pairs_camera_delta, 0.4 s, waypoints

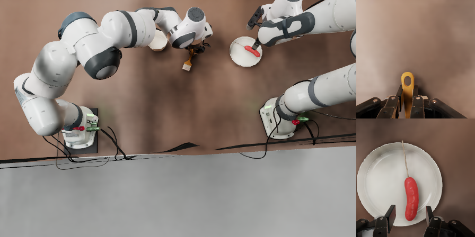R 420 -396 1119, 0 18 98, 58 -80 15, 51. L 80 -374 1186, 3 13 99, 92 37 -7, 17. Camera 1116, 0 -17 -98

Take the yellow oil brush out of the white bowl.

R: position x=+1 y=+12 z=+59 rotation rx=-0.1 ry=+0.4 rz=-0.2 grip=-6 | L: grip=-17
